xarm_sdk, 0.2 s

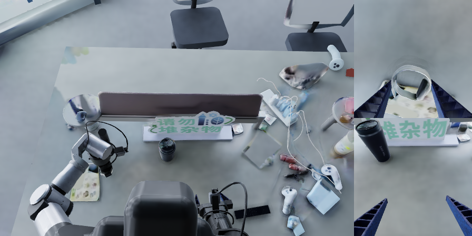R 251 -213 132, 82 14 -55, 15 -99 -2, 103. L 392 277 50, 0 0 -100, -88 -48 0, 67. Camera -23 -46 1301, 49 -2 -87, 0 -100 2
right.set_servo_cartesian([250.6, -212.9, 132.1, -177.6, -56.3, 6.7])
right.set_gripper_position(850)
left.set_servo_cartesian([392.2, 276.6, 49.5, -179.9, 0.2, -61.5])
left.set_gripper_position(553)

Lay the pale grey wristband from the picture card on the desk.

left.set_servo_cartesian([395.9, 250.2, 45.2, -179.9, 0.1, -70.6])
left.set_gripper_position(501)
